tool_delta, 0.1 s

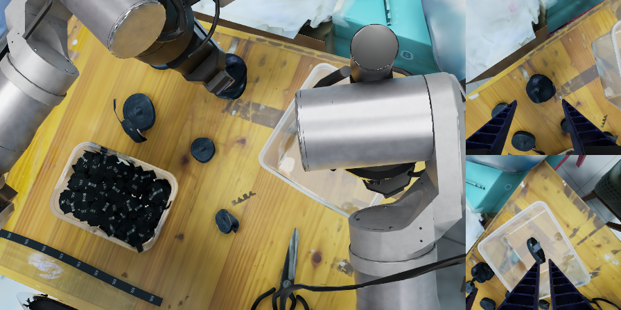R 21 752 196, 5 97 22, 42 18 -89, 15. L -177 777 340, 22 96 16, 60 -1 -80, 73. Camera 854, -18 95 25, 98 19 0

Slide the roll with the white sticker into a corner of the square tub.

R494498501499497506499 L500499500500500500499
